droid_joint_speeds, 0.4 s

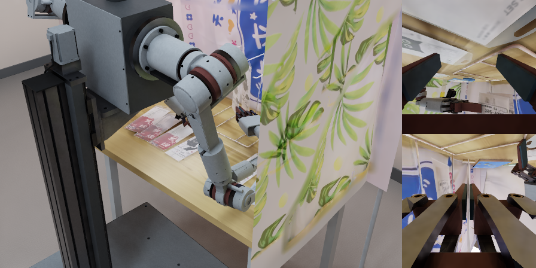R joints 110 -91 -102 -56 95 54 77, 529 29 104, 41 90 -12, -91 41 0, 3. L joints -75 -94 108 -115 -28 68 -136, 427 125 16, 35 -66 -66, 84 54 -9, 78. Camera -716 -1126 1104, 56 62 -55, 74 -67 0

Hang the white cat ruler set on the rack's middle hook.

[0.13, -0.02, 0.02, 0.18, 0.03, 0.02, -0.06, 1.00, 0.00, 0.00, 0.00, 0.00, 0.00, 0.00, 0.00, 0.00]
